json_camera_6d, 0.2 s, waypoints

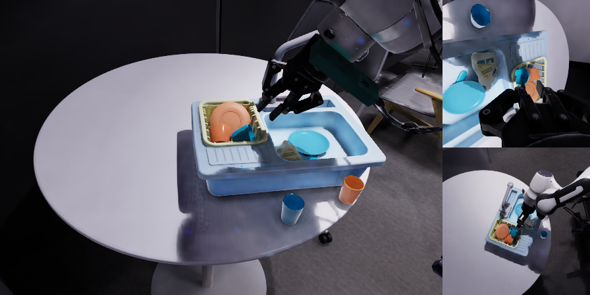R 96 -76 609, -58 59 56, -81 -48 -34, 30. Camera 502, 3 -76 -65
{"arm": {"position": [0.096, -0.076, 0.609], "rotation": [-0.068, 0.650, -0.757, -0.811, -0.477, -0.337], "gripper": 0.030}}

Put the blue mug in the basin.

{"arm": {"position": [0.085, -0.068, 0.624], "rotation": [-0.068, 0.646, -0.761, -0.796, -0.495, -0.349], "gripper": 0.030}}
